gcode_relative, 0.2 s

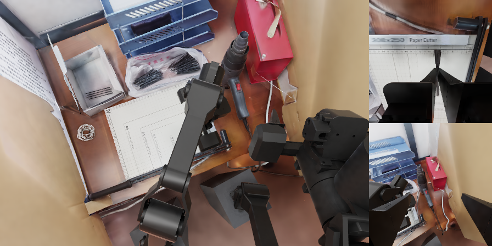R 137 -237 405, 70 -43 -57, -53 -85 -1, 86. L 268 -118 98, 0 1 -100, -99 10 0, 1. Camera 135 -10 809, 21 -10 -97, -46 -89 0

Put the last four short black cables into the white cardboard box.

T2 G91 G1 X11.2 Y12.6 Z0.9 A0.5 B-1.1 C-0.3 S0.0
